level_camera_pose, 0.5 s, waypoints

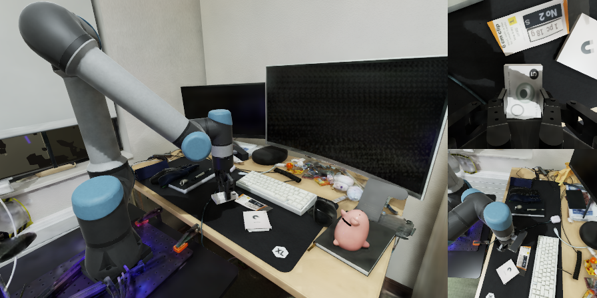R -22 429 709, -1 100 0, 42 0 -91, 40. Camera 506, -2 34 94, 100 6 0
R494607427499600500542500409040

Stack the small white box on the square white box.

R521609407499600500542500409000
